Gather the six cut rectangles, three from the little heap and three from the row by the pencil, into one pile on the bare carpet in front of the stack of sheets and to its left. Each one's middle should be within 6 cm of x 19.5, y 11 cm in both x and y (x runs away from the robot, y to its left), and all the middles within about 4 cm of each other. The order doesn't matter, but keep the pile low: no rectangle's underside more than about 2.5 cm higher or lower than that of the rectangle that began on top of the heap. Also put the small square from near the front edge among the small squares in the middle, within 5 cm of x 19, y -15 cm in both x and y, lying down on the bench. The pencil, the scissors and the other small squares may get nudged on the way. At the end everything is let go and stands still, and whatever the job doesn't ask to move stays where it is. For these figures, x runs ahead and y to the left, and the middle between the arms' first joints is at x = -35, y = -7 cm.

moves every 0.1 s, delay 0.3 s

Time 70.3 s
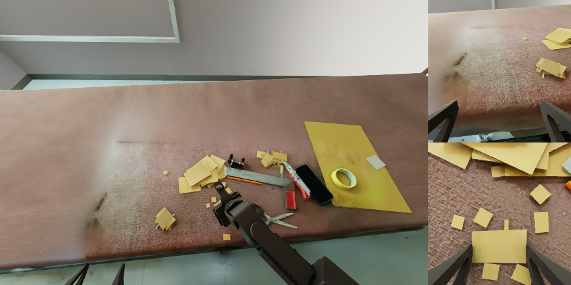C557 R511669284476590535582500558064e580610216 L423652238499535594600503500099e418648117

R498502498
R498502498
R498501498
R498501498
R498501498
R498495498
R498490498
R487476496500498500500
R475462496501497501500
R463460498503495502500
R455464499504493503500
R455473496503493502500
R473482498502496501500
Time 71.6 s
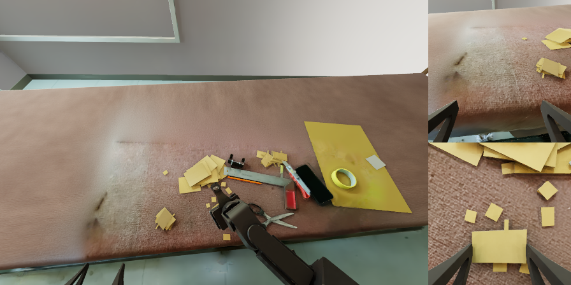C557 R507664281477592532581500558064e579609217 L423652238499535594600503500099e418648117

R474484499502497501500
R469483499502496501500
R461483498503495501500
R470485500503496501500e479500505
R476490502502497499500e480500504
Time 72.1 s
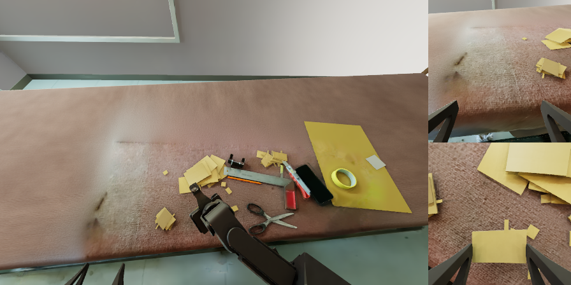C557 R490658277473591530576502565064e569608221 L423652238499535594600503500099e418648117

R476495503501499500500
R469496502501498500500
R474494501
R477498502502498500500
R479501504503498499500
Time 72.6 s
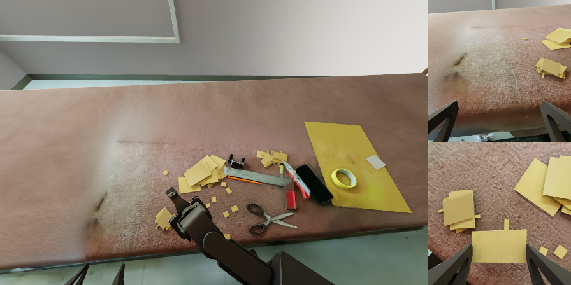C557 R473655273470591528570502571064e558608223 L423652238499535594600503500099e418648117

R479503504
R480498502502499500500
R487500504502499500500
R494505507
R496507507501501499500
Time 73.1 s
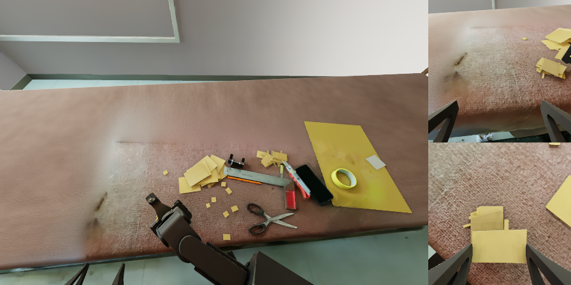C557 R462658270469591527567501574064e548609224 L423652238499535594600503500099e418648117

R494504505
R495501503
R499503504
R501505504
R501507503
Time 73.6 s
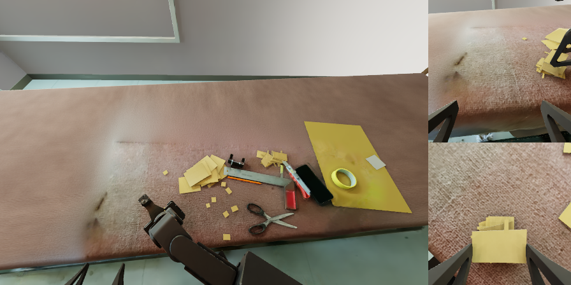C557 R457660270468591527566501575064e543609224 L423652238499535594600503500099e418648117

R499506503501500500500
R500505503
R501503504
R502501504501501499514e499496502
R501500504501500499514e499495502
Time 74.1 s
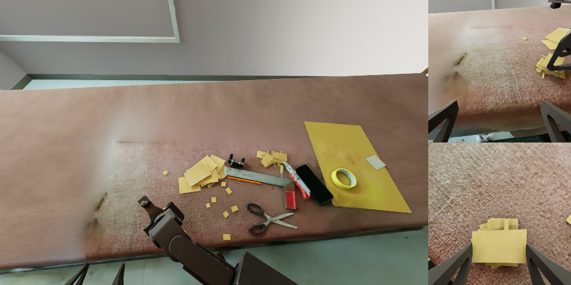C557 R457663270468591527565501576064e542609223 L423652238499535594600503500099e418648117

R501497505501500500510
R501494507
R501494507
R501494507
R501494506
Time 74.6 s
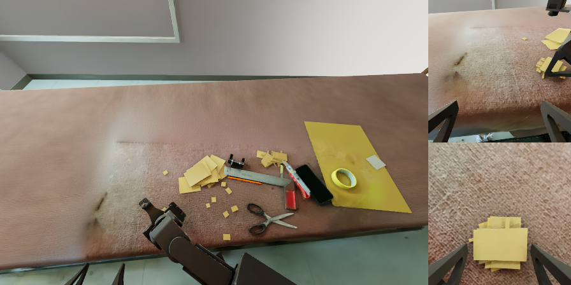C557 R457665270469591527565500576077e541609223 L423652238499535594600503500099e418648117

R500495504
R500497502
hold
hold
hold
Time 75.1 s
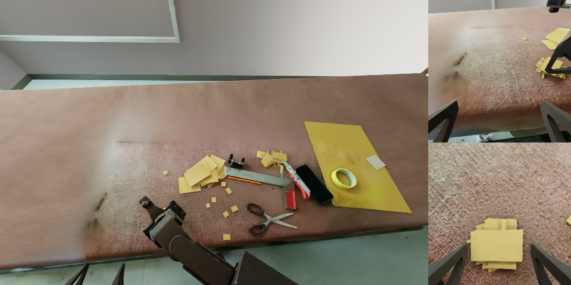C557 R457664271469591528565499576077e542609224 L423652238499535594600503500099e418648117

R505492499500503500500
R510485498500505500500
R518481492501507501495
R528482490502511501495
R522489490502508501492
R521497484500507501492
R526499482500511500492
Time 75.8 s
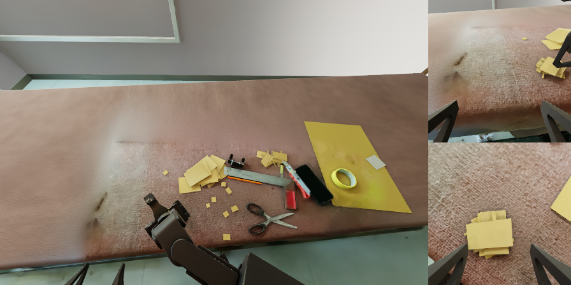C557 R465658272474591532576499565072e547610223 L423652238499535594600503500099e418648117

R522498484501509501492
R527500486501510501492
R530500485500512501492
R524501485500508501492
R526503486501510500492
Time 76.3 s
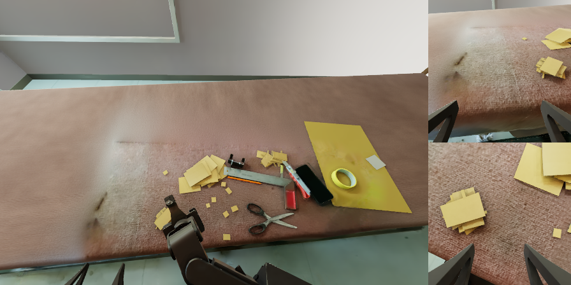C557 R478656268481591537588499548057e557613220 L423652238499535594600503500099e418648117

R529502485501513500495e519502494
R524503484500508501500e518498497
R527506484500508499500
R528504486501512500500
R522504487501508500500
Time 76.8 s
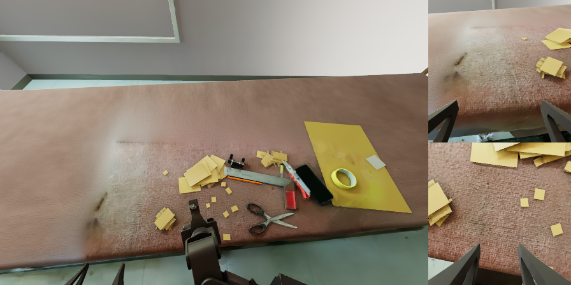C557 R491657264488591541596500528046e565616218 L423652238499535594600503500099e418648117

R521510485499507500500
R519510487500507500500e512500496
R517509487500506499500e511498497
R513507487499503499500
R508501495501502500500
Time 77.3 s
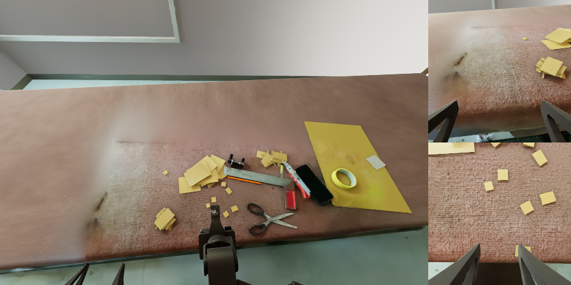C557 R505659261497590543600501506046e572616215 L423652238499535594600503500099e418648117

R506504494500502500500
R506506494
R506508493500501500500
R507509494500502500500
R507508494
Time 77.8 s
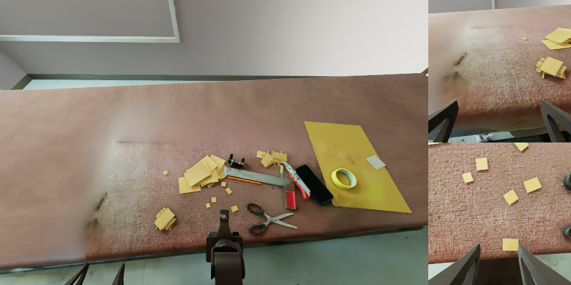C557 R509661258500591542600500501046e574616215 L423652238499535594600503500099e418648117

R506507495501502500500
R505505496
R502503496
R501502497
R501502497
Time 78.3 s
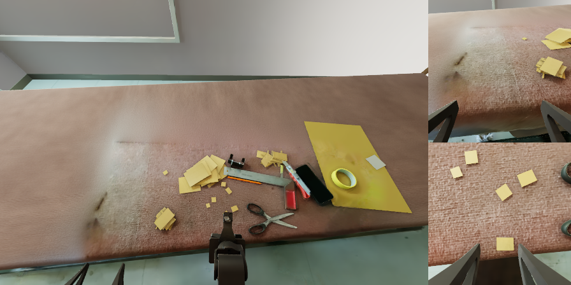C557 R512664257501591542600500498046e575618213 L423652238499535594600503500099e418648117

R501502496
R501501498
hold
hold
hold
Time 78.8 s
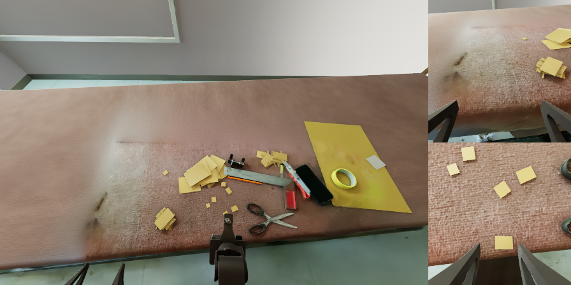C557 R512665257501591542600500497046e576619212 L423652238499535594600503500099e418648117

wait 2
R502504500
R504507500
R505508498
R504508499
R503508500
R503507500
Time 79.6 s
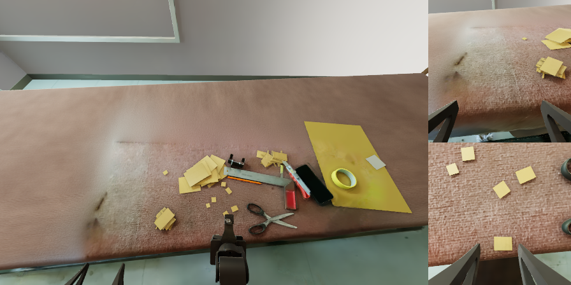C557 R513666256501590543600500498046e576620210 L423652238499535594600503500099e418648117

R503508499
R503508501
R504508501
R504509500
R503508500498501499495
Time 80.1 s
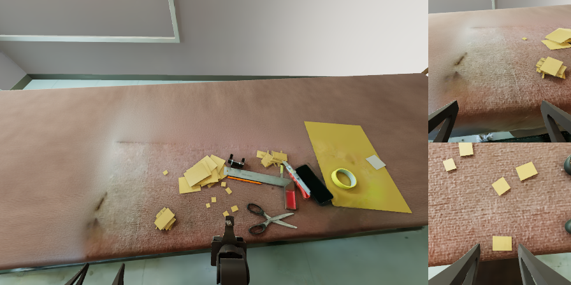C557 R513667256500590544600501499046e577622209 L423652238499535594600503500099e418648117

R503507501498501499495
R503506501498501499492
R503506500498501499492
R502506500498501499492
R502505500498501499492
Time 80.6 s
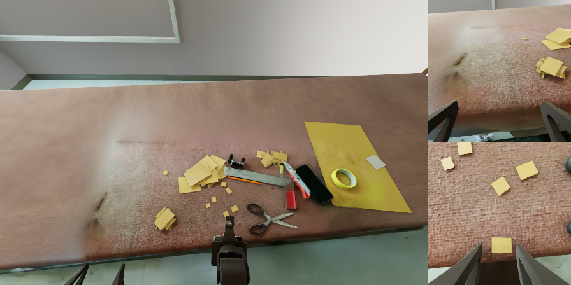C557 R513668256500590544600501499040e577623208 L423652238499535594600503500099e418648117

R501504500498501500492
R501502500499500500492
R500502500499500500492
R500502500499500499492
R500502499499500499495
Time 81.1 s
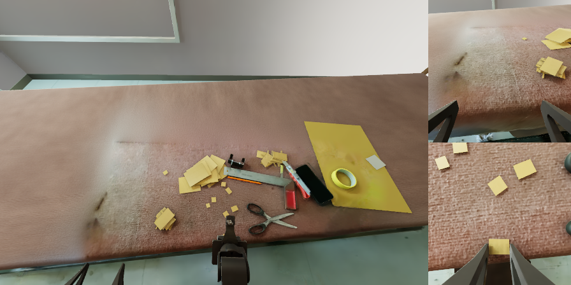C557 R514669257501590543600500498023e577623208 L423652238499535594600503500099e418648117

R501502501500501499495
R501502501500500499506
R502502501
R502502500
R501502500
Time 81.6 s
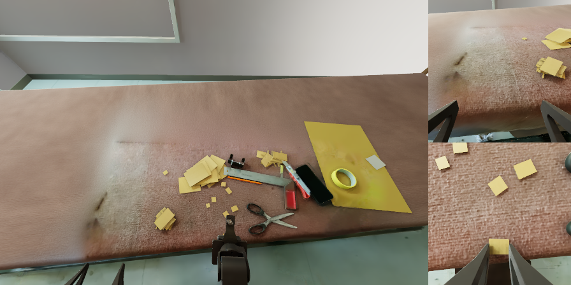C557 R514669257500590543600500498023e577623208 L423652238499535594600503500099e418648117

R501502501
R501502501
R502502500
R502502500
R502496501
R501490500
R498477510
R496464521
R495465536504498501500
R494477540503497501500
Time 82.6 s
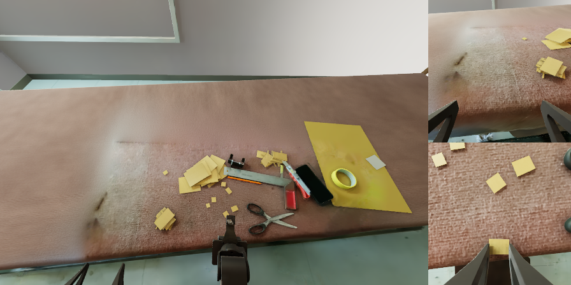C557 R514668256502592540600499498023e576620210 L423652238499535594600503500099e418648117

R497490537
R495498535
R495498535502500501500
R497501529
R499500518
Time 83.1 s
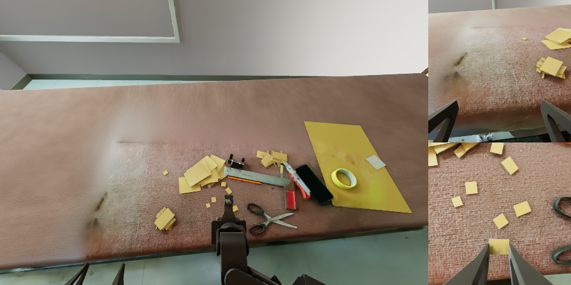C557 R513660270501591541600499501023e575614216 L423652238499535594600503500099e418648117

R499501513
R496502512
R495503511501499501500
R496504507
R497503505
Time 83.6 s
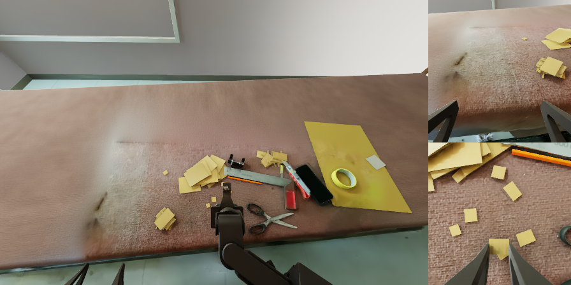C557 R512663280501591542600499501023e570614217 L423652238499535594600503500099e418648117

R497503503
R495505501
R494505499
R495504498
R496503499
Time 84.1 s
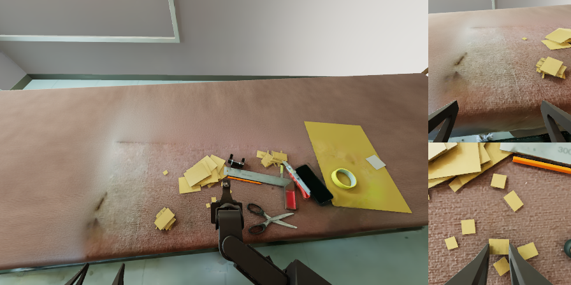C557 R512666283501590543600498502023e569615217 L423652238499535594600503500099e418648117

R496501500
R495500499
R494498499
R494498499
R495498499
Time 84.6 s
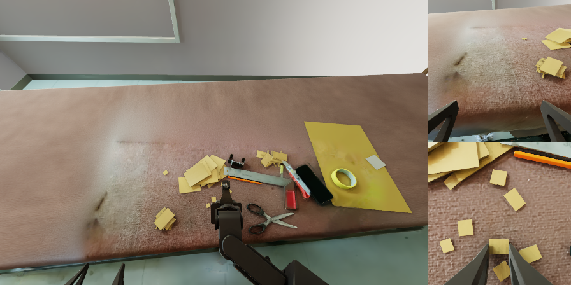C557 R512668283501591542600498501023e568616217 L423652238499535594600503500099e418648117

R495498499
R495498499
R496499499
R498499500
R499499500
hold
R500499500500500500514
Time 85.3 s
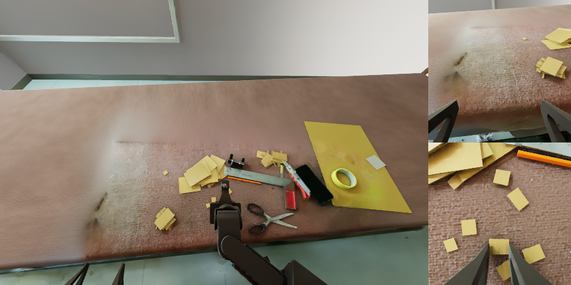C557 R511668283500591542600499501023e568616217 L423652238499535594600503500099e418648117

R500499500500500500514
R500499500500500500510
hold
hold
hold
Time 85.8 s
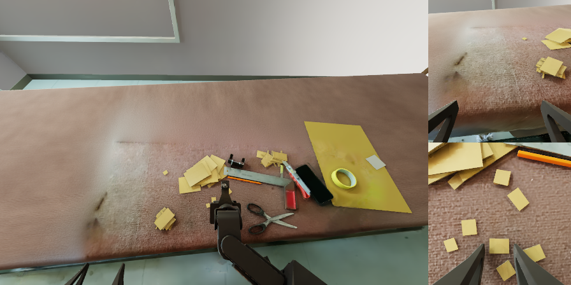C557 R511668283500591542600499502035e568616217 L423652238499535594600503500099e418648117

R501490499
R503481499
R509470498
R521463499503499499500
R533463495503499499500
R537466490503499499500
R534470489504499499500
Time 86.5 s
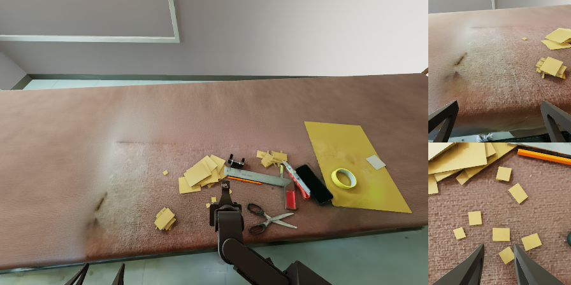C557 R513660280498592540600501501036e573613217 L423652238499535594600503500099e418648117

R529472491504499499500
R514480496503499499500
R506488501503499499500e507489502
R501494503e502492503
R500496501
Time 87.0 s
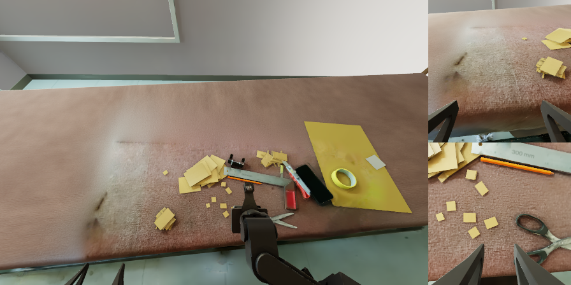C557 R528650275499591541600501501036e587607215 L423652238499535594600503500099e418648117

R502496502
R502497502
R502497502
R502498501
hold
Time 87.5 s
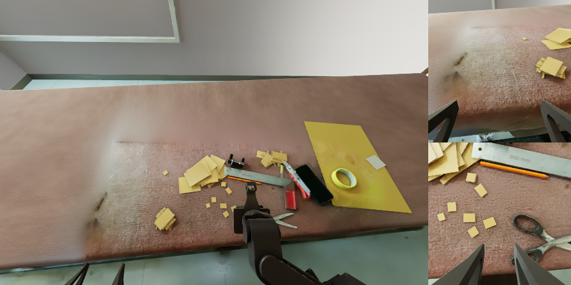C557 R528649275499591542600501502036e588605215 L423652238499535594600503500099e418648117

hold
hold
hold
hold
hold
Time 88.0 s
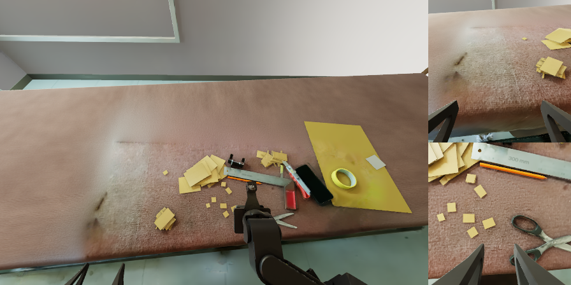C557 R528648275499591542600500502036e589605215 L423652238499535594600503500099e418648117

hold
hold
hold
hold
hold
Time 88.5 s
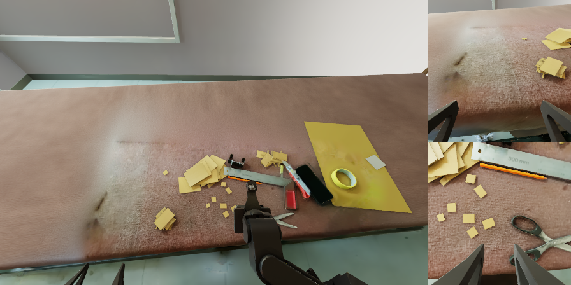C557 R528648275499591542600500502036e589605215 L423652238499535594600503500099e418648117

hold
hold
hold
hold
hold
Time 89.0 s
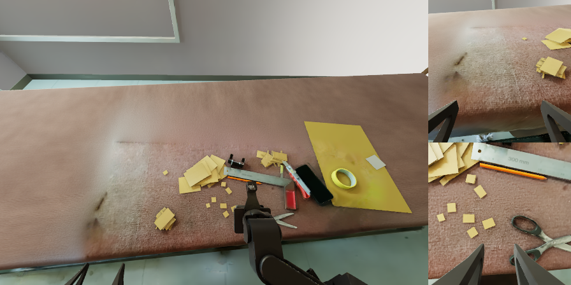C557 R528648275499591542600500502036e589605215 L423652238499535594600503500099e418648117

done
